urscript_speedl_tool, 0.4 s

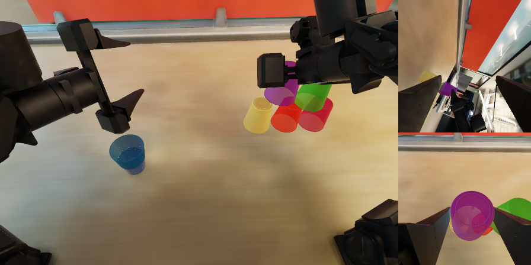R 200 278 396, -7 66 75, 100 1 9, 57. L -128 231 343, 58 18 79, -14 -94 32, 86. Camera 465, 0 77 63, 100 0 0

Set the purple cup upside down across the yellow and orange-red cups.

speedl(in_tool([-0.004, 0.006, 0.012, 0.00, 0.00, 0.00]), a=5) # right
rq_move(104) # right
speedl(in_tool([0.003, 0.001, 0.000, -0.01, 0.00, -0.01]), a=5) # left
rq_move(0) # left
